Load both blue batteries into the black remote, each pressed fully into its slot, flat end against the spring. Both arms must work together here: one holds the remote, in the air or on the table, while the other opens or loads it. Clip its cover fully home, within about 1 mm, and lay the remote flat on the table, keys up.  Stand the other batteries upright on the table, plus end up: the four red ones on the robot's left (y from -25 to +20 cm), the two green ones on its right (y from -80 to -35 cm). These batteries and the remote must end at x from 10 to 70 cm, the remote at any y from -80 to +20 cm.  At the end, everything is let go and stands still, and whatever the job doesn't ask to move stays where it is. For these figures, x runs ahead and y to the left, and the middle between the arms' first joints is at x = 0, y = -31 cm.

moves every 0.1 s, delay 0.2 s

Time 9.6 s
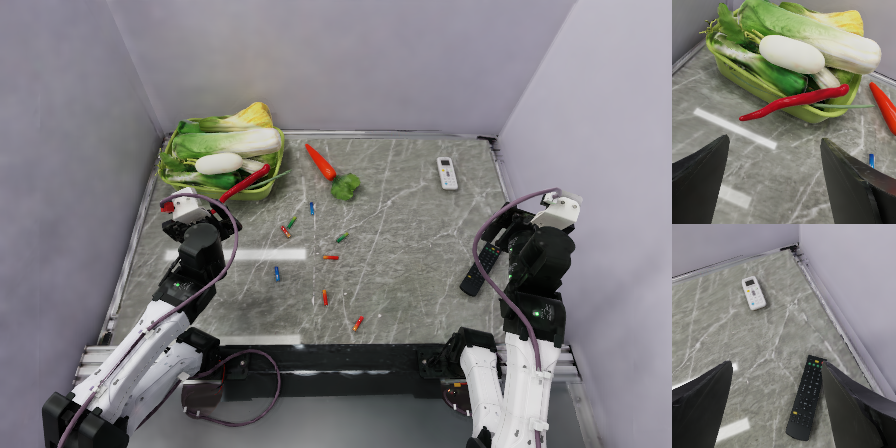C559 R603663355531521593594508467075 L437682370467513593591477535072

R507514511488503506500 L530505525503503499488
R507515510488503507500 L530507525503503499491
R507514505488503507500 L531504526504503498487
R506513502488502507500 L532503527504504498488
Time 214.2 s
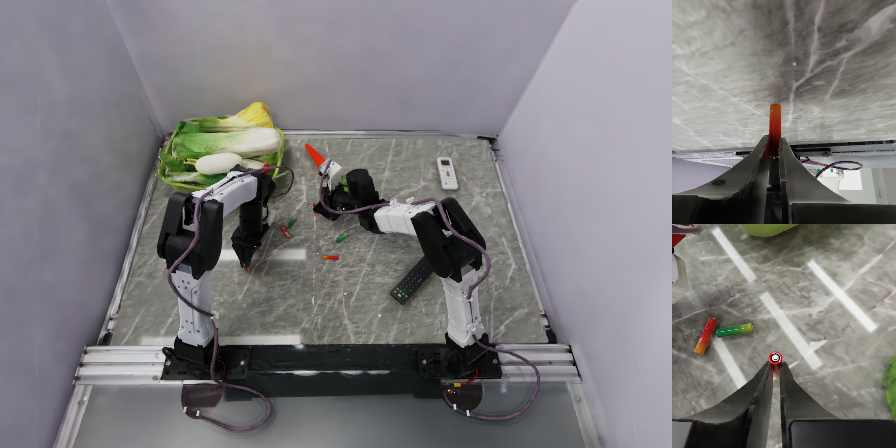C559 R492726407419539544553516583009 L451733359490595469596501472009

R468475532515497505491 L499501489495499501492
R467478530514497504491 L499500489495499501492
R462477535515497504491 L499501489495499501492
R467479528513498503491 L499501489495499501492
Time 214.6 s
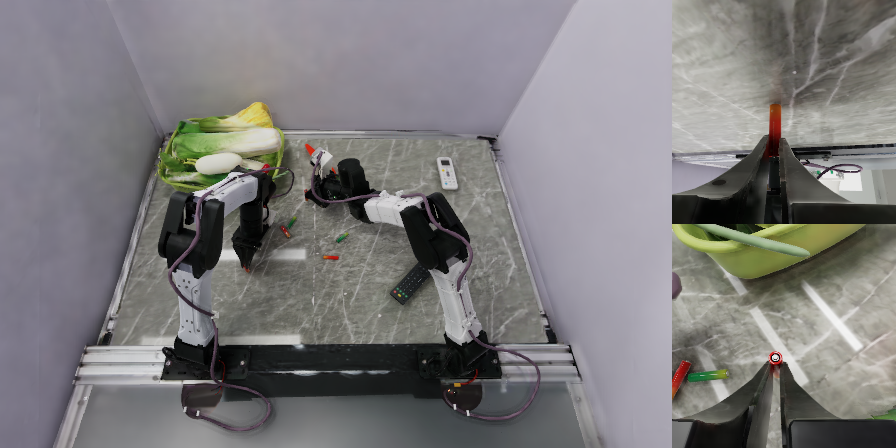C559 R487725417418534546552510585009 L451734359490595469596501472009

R475490517510498503491 L499501489495499501492
R481496508507498503492 L499501490495499501492
R484497507507499503491 L499501490495499501492
R485495506507499504491 L499501490495499501492
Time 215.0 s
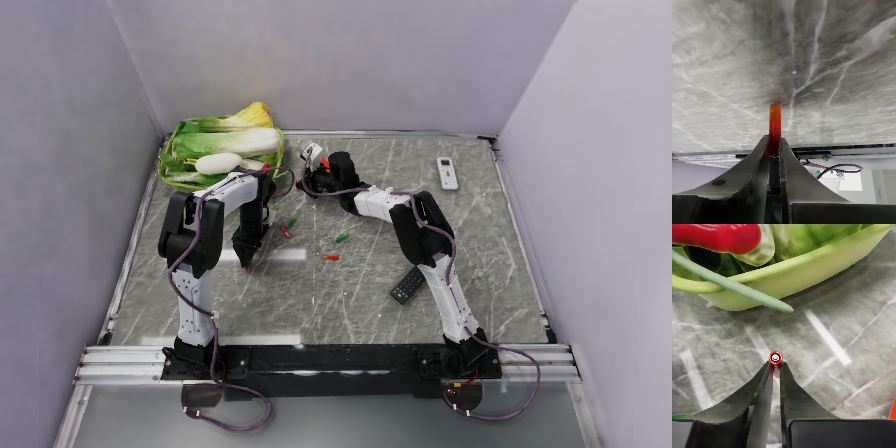C559 R480726424417530547550504586009 L451734359490595469596501472009

R485488506508499505491 L499501489495499501492
R485482506509499506491 L499501490496499501492
R485485505509499505491 L500501493497499501492
R485488504508499505491 L500501496
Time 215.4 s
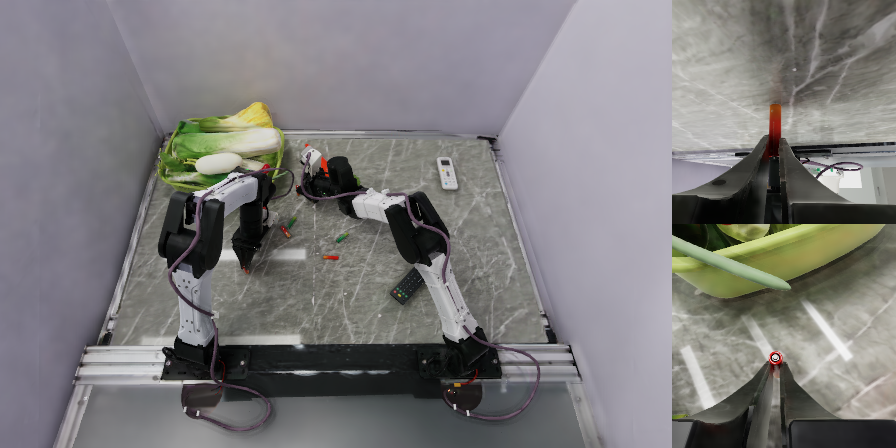C559 R480732424417532546550505586009 L451734358490594468596501472009

R486490503507499504491 L501500498
R487493503506499504491
R488496502505499503491
R488495502505499503492
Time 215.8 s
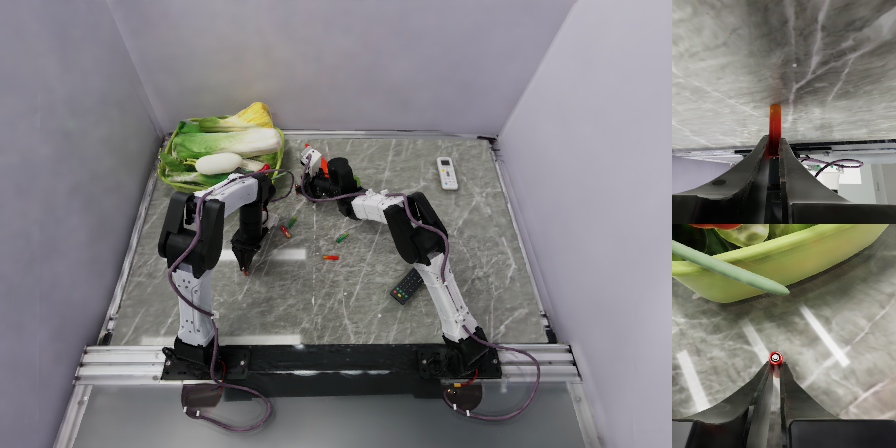C559 R479732425417529547550503587009 L450734356489593466596501472009

R488495501504499502492
R489496500504499502491
R489496500503499502492
R489496499503499502491
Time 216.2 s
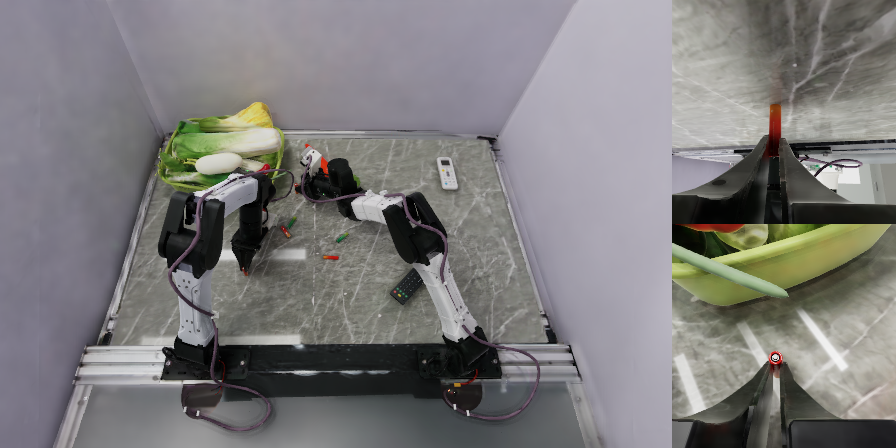C559 R479732426416527548550502587009 L450734356489593466596501473009

R489495499503499502491
R490495499503499501491
R493496499
R496496500
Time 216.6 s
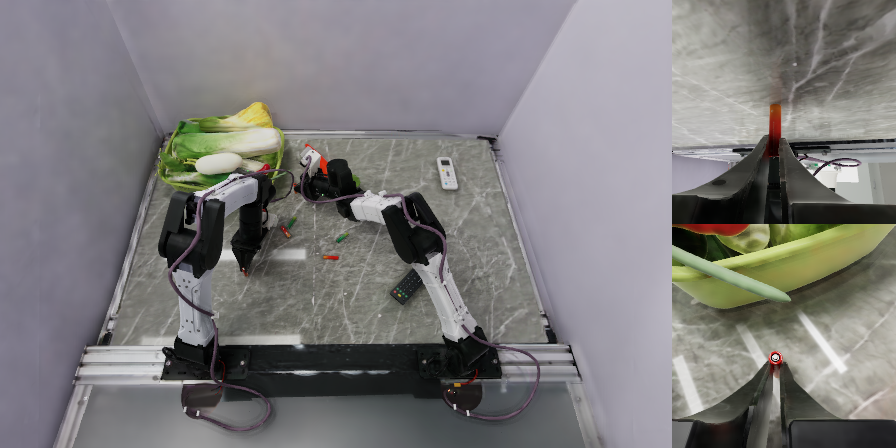C559 R477732426416526548550501587009 L450734356489593465596501473009

R499496501
R501496502
R501496502
R501496502
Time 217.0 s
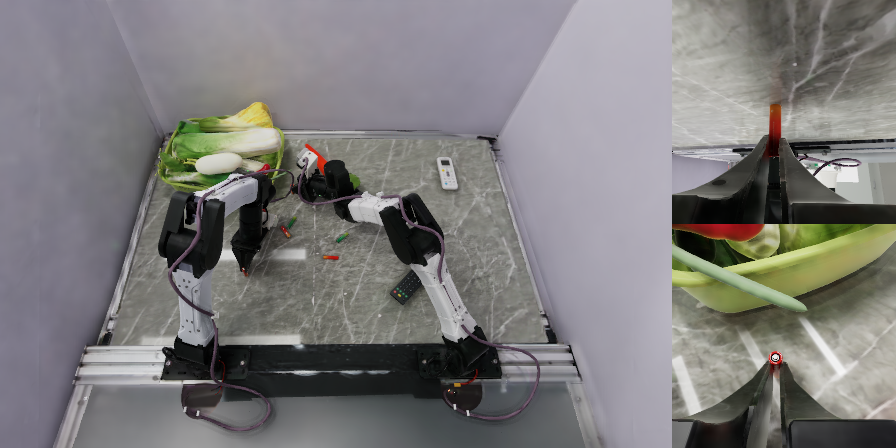C559 R476731425416526547549500587009 L450734356489593465596501473009

R501496502
R501496502
R501496502
R500496502
R500497502
R500497501
R501498501
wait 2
R500499500500500500516 L500500501500500500516
R500499500500500500516 L500500501500500500516
R500500499500500500514 L500500500500500500514
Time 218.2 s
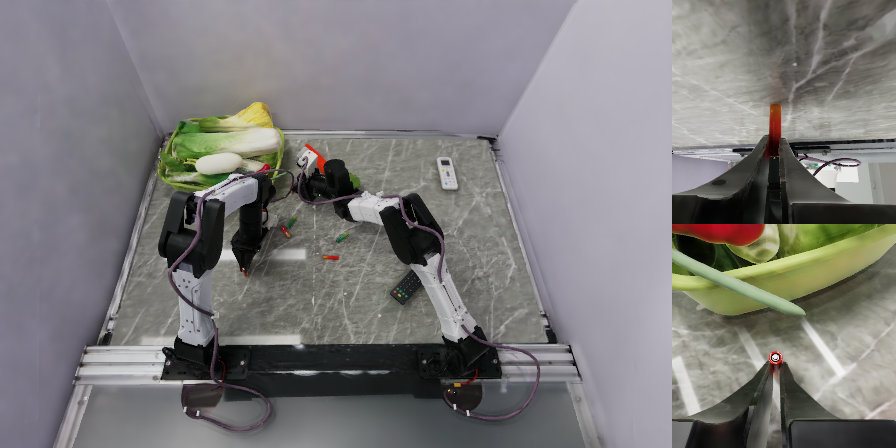C559 R476731425416525547549500587010 L450734356489593465596501473009

L499498500
L499496499
L499496499
L499496499
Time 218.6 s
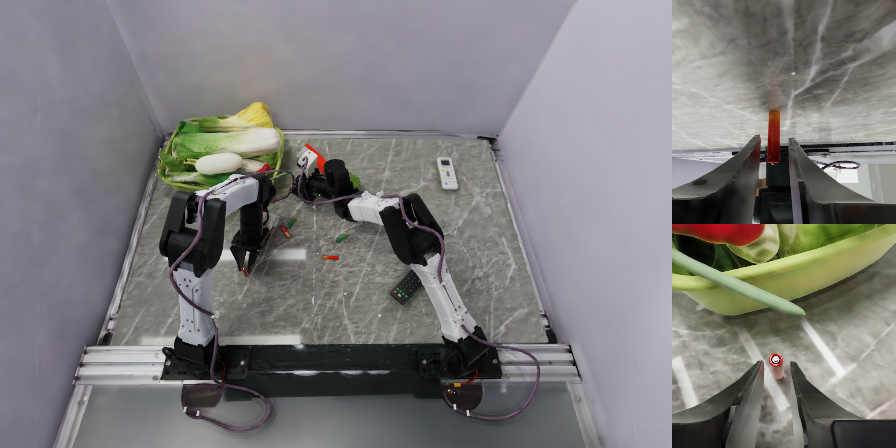C559 R476731425416525547549500587024 L451735357490593465596501474024

R500500500500500500516 L499496499500500500517
R500499500500500500516 L499496499500500500517
R500499500500500500511 L499496499500500500512
L499497499
L499497499
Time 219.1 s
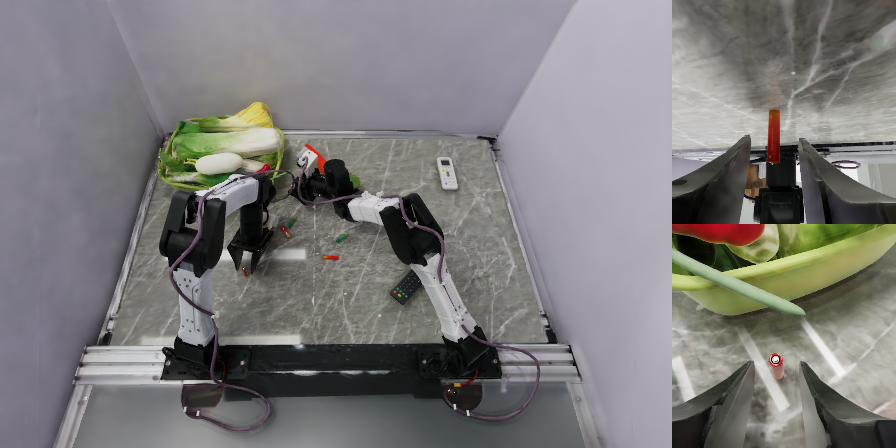C559 R476731425416525547549500587039 L451735356490593465596501474040

L500497500
R504487498 L500485502
R508475495 L501473503
R512463493 L501461506
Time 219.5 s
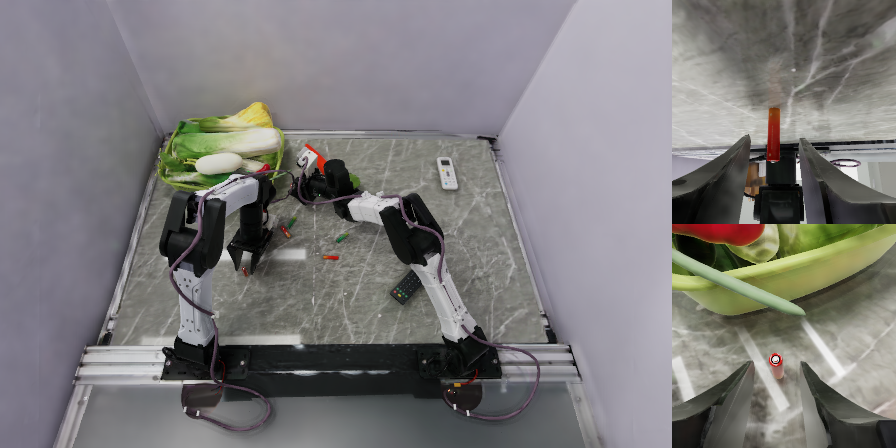C559 R476731425416525547549500587040 L451735356489593464596501473041

R513450490 L502454510
R509452486498502500500 L494461495
R506464481495505499500 L485471477
R504485475491507496500 L477479463
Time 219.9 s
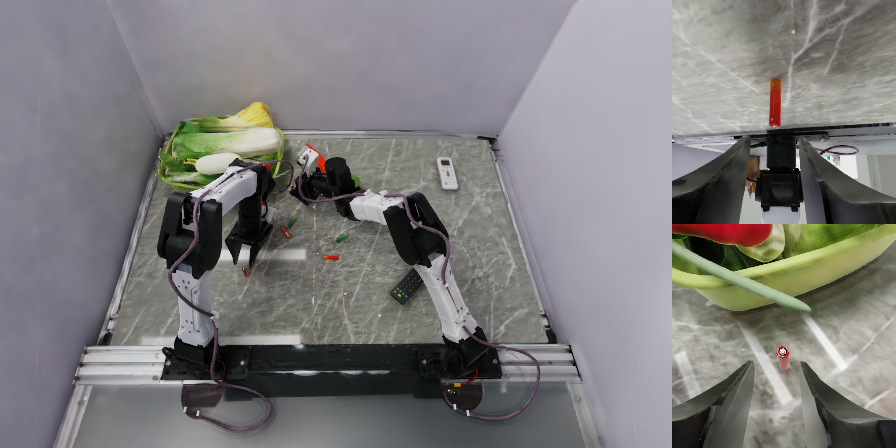C559 R478724423416527547549501587040 L451724358490593466596501473041

R503500478490507496500 L480487469
R498507473488507495500 L479491471
R497505471488508494500 L479494472
R499500469487510494500 L475494464
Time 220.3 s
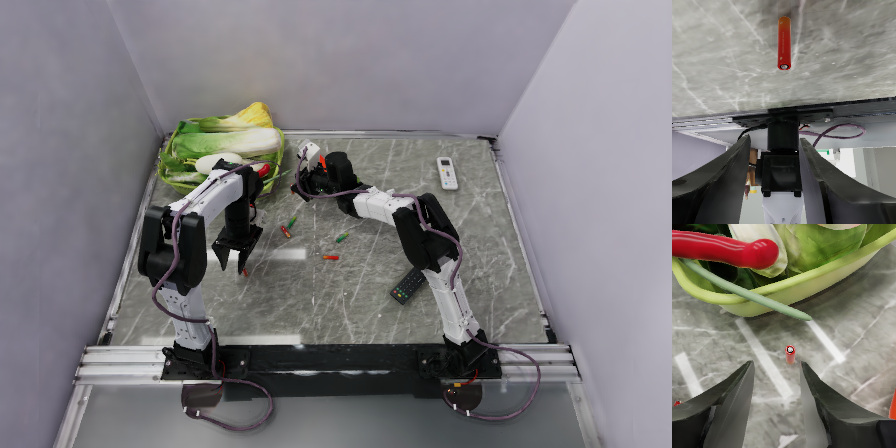C559 R479720420419532550554503584040 L446718348491593465597500475041

R500492476491509496500 L479494475
R500489475492510496500 L478493476502503501500
R501493474492511495500 L477494473500503502500
R502498470490512493500 L473494465499503502500
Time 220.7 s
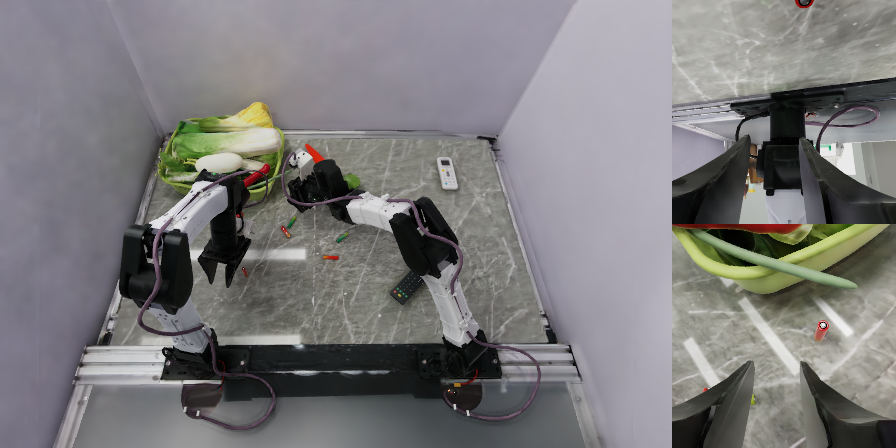C559 R477723412426542552560507580040 L440715338493594466597499476041

R501498474492510495500 L477494473499503502500
R501499468492512492500 L484496485499503502500
R502500465492515491500 L491500495498503502500
R504499469493514491500 L494503499498503502500
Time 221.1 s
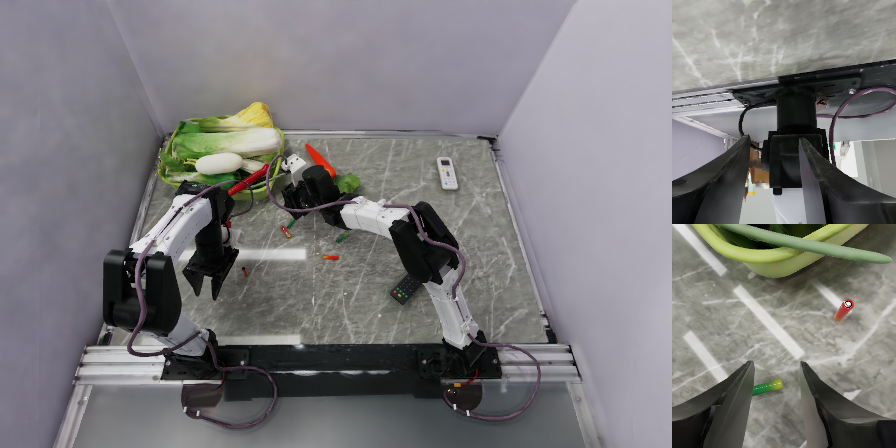C559 R475724405433550554566507575040 L435713330493594467597499476041

R503498468494513492500 L495504499498502502500
R505498474496513492500 L495504499498502502500
R507497479497514493500 L495504499498502502500
R506494483498513494500 L495503500498502502500
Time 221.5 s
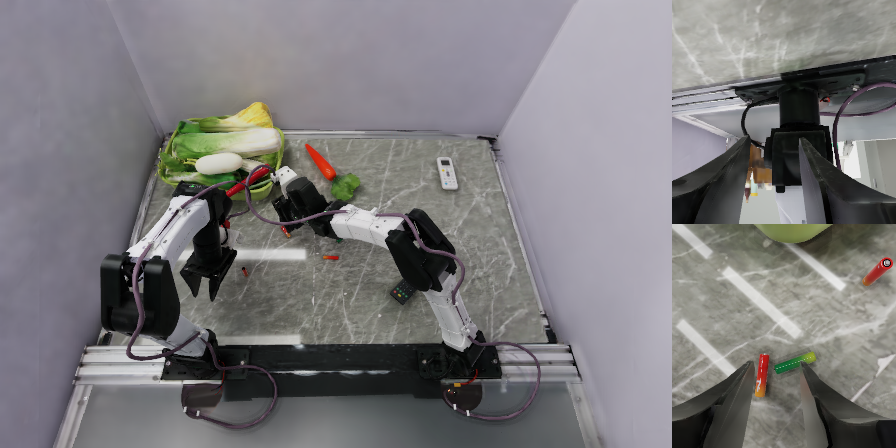C559 R474727395443560557573504568040 L435712329492594467597499475041

R503489488499510497500 L497503501
R502488494500507499500 L498502501
R501488499501506502500 L499502501
R500490501502505503500
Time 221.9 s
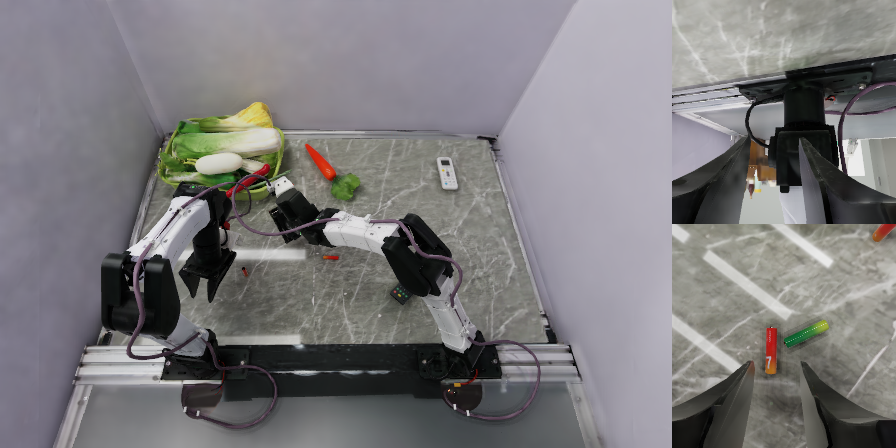C559 R475731389454567559579499562040 L433713329490593465596500473041

R499492501502504503500
R498496500501503503500
R498498499501502503500
R497497499501502503500
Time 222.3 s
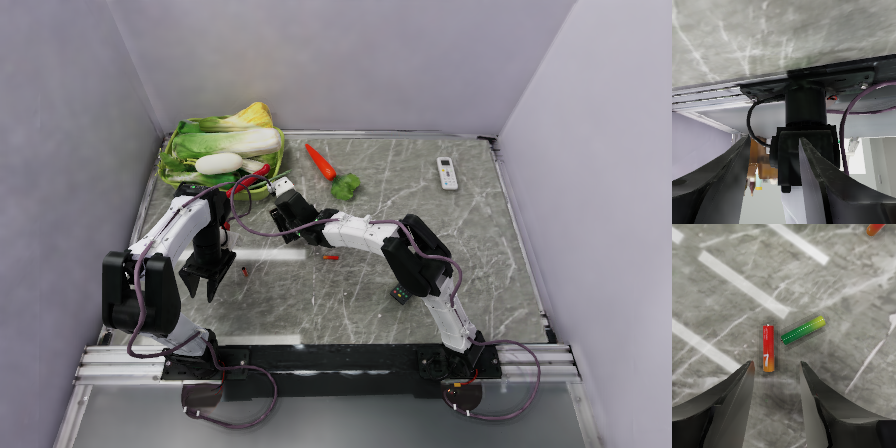C559 R476731390456567560580499560040 L433713329490593465596501473041

R497497498501502503500
R498498498501502503500
R498498498501502503500
R499499498501502502500
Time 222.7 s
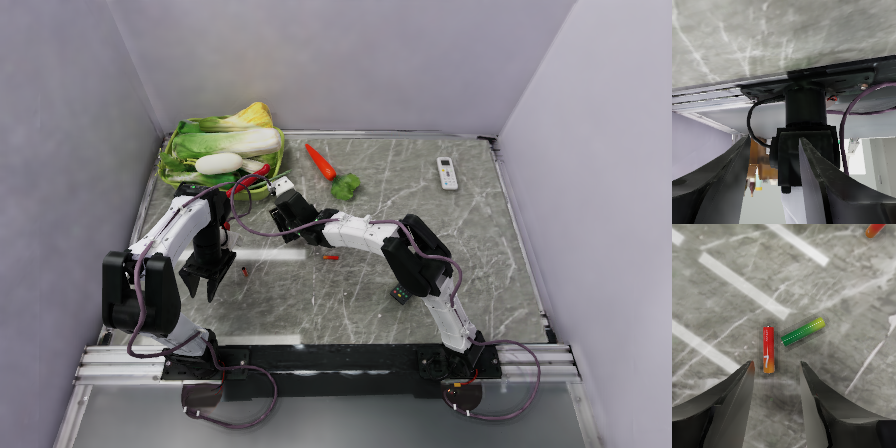C559 R476730390456566560580499560040 L433713329490593465596501473041

R499499497
R499499498
R499497499
R499496500
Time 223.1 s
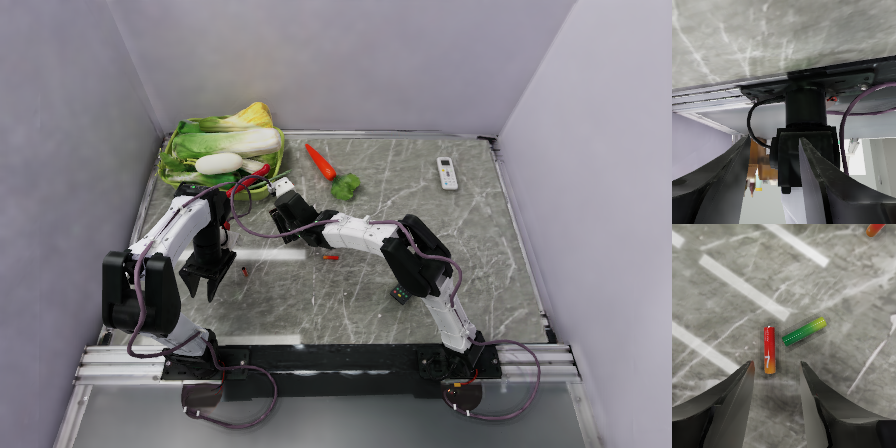C559 R475731389456566561581499559040 L433713329490593465596501473041

R500496501
R501496501
R500496501
R500496500
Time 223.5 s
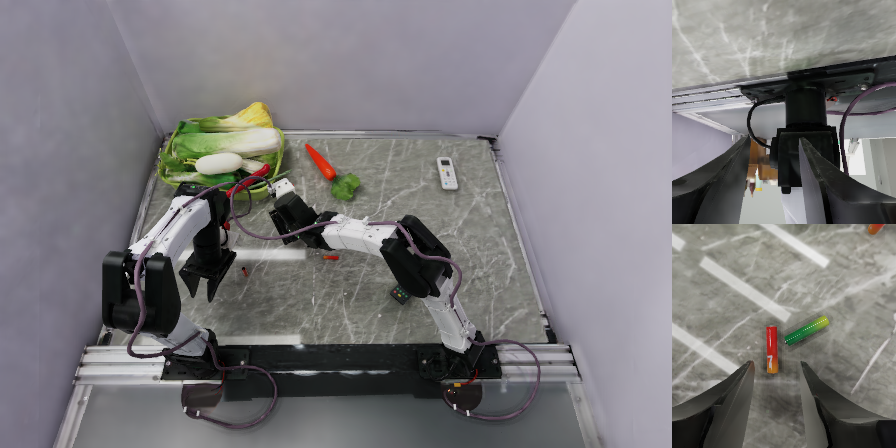C559 R475731389456565562581500558040 L433713329490593465596501473041

R500496500
R500496500
R500497500
R500497500
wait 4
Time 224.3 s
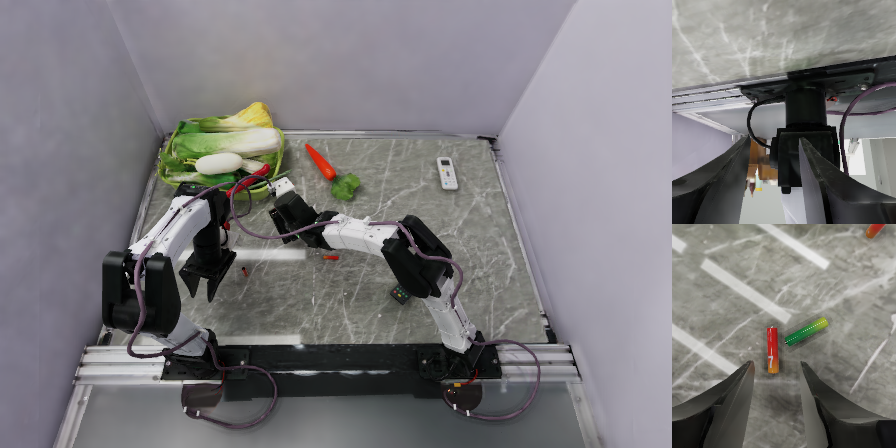C559 R475730389455565562581500558040 L433713329490593465596501473041

R499507499500499500500
R498512498500498500500
R498513498
R497515498
R496516498500497500500
R496518498499497500500
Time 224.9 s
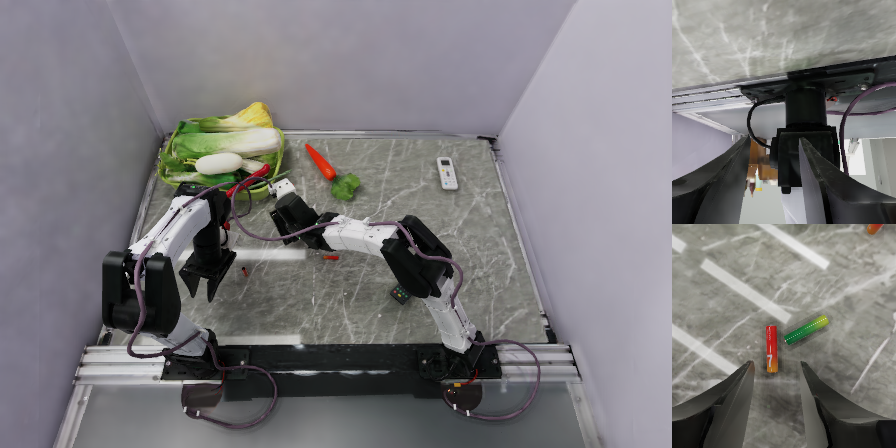C559 R475731389455564562581500558040 L433713329490593465596501473041

R496519497499497499500
R497521497499497499500
R497524497498497498500
R497526496498497498500
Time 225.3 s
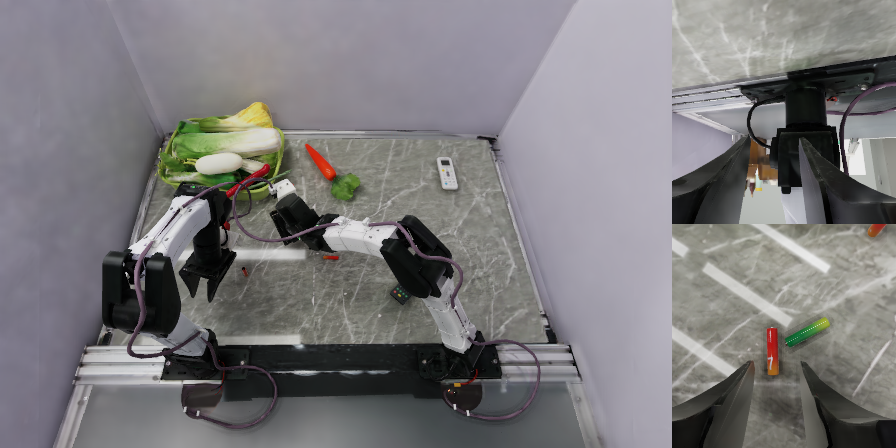C559 R475731389454563563581501558040 L433713329490593465596501473041

R497525496498497498500
R498525496498497497500
R499526496497497497500
R499526495497497496500
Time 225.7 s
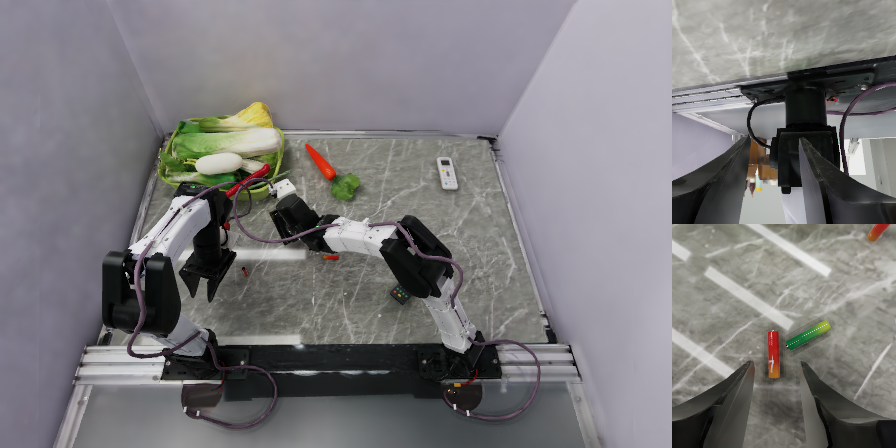C559 R475731390453562563581501558040 L433713329490593465596501473041

R499526495497497496500
R499524495497497497500
R499517496498497498500
R499507498
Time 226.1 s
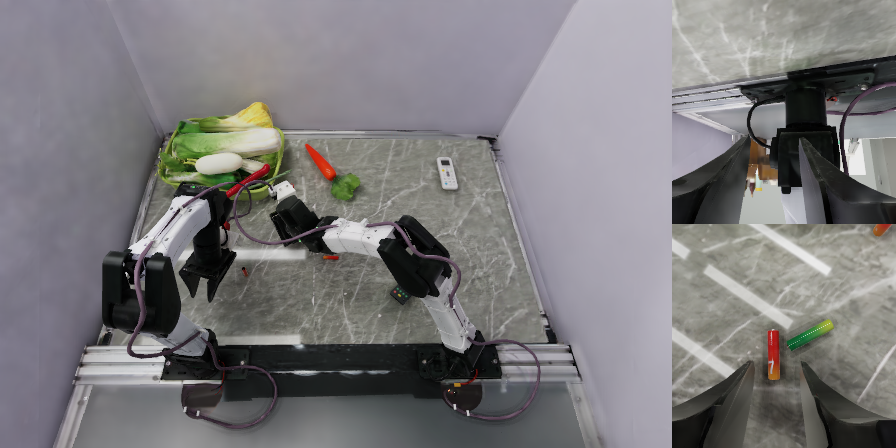C559 R475736389454564562581500559040 L433713329490593465596501473041

hold
hold
hold
hold
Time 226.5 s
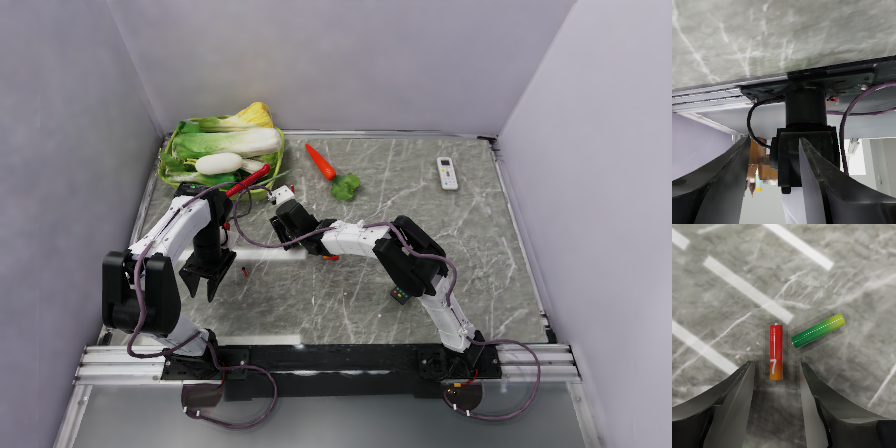C559 R474738388453564560579501561040 L433713329490593465596501473041

R501500501500501500460
R501500501500501500460
R501500501500501500474
R501500501500501500491
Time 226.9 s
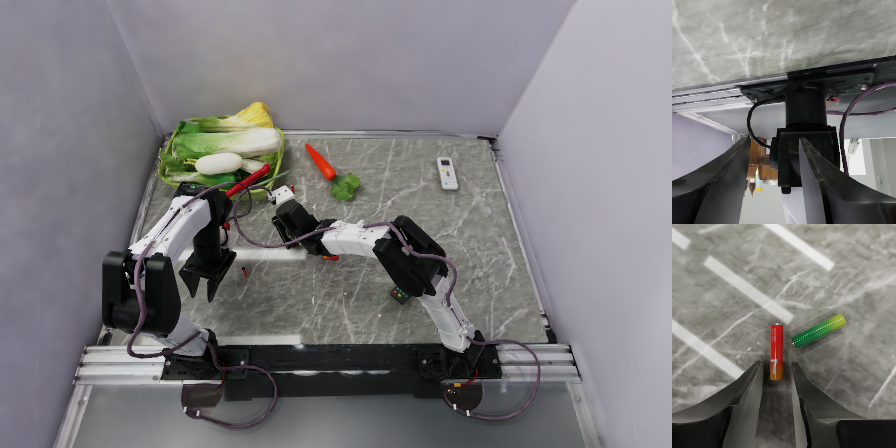C559 R474738388453564560579501561009 L433713329490593465596501473041

R501500500500501500491
R501500501500501500491
R501487500
R501475500
R507467489500500499491
R514460478
R521460466500499500491
R524463460501498502491
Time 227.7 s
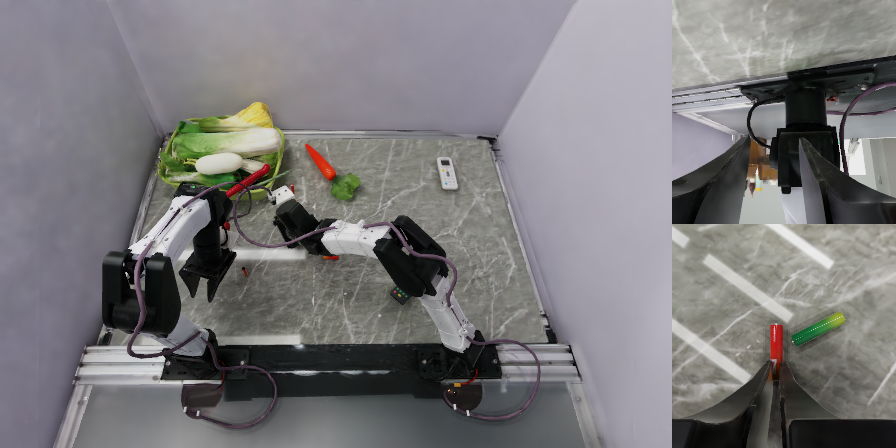C559 R475737387454565560579500561010 L433713329490593465596501473041

R522470462502499503491
R521476464502500503491
R519478466503500504491
R518477467503501505491
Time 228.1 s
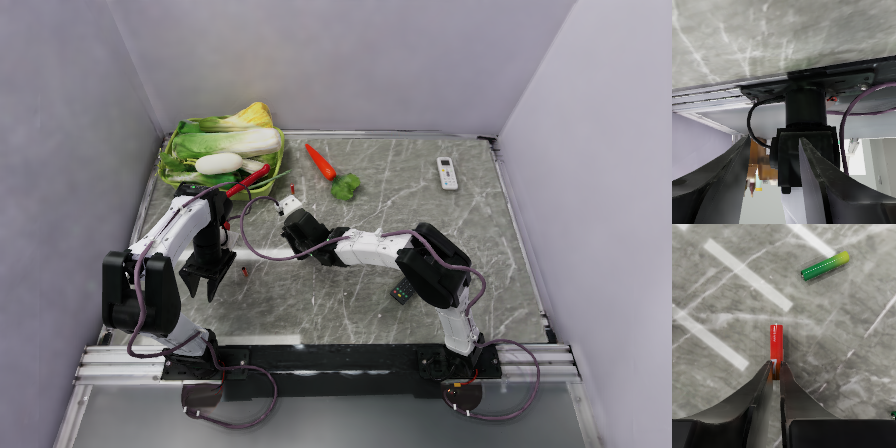C559 R484732373453568556576499565010 L433713329490593465596501473041

R516475471504501506491
R512474476504502507491
R510477481504502506491
R508480485503502505491
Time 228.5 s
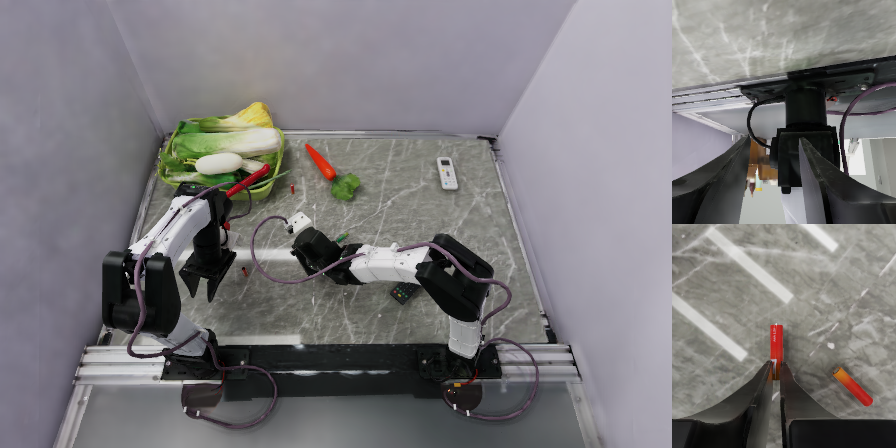C559 R490732362452569555574499567010 L433713329490593465596501473041

R507482489503502505491
R504483493503503505491
R502487497503503505491
R499489501503503505491
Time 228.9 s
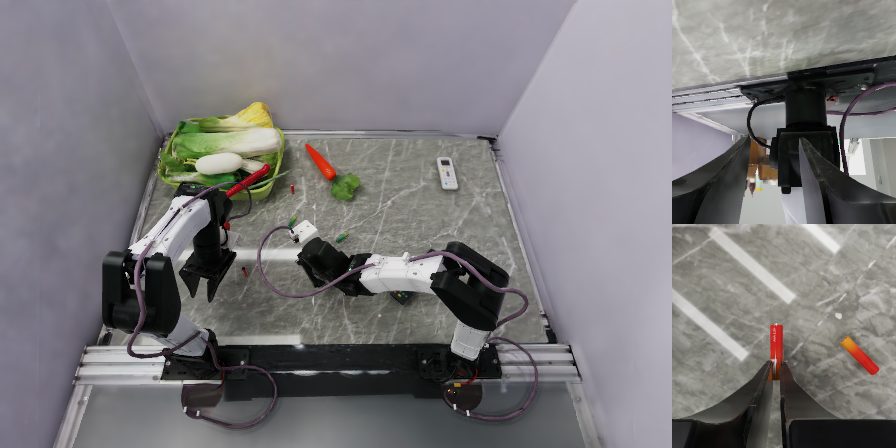C559 R493731355451568554574499568010 L433713329490593465596501473041

R499492502503503505491
R499493503503503504491
R498495502502503504491
R498495503502503504491
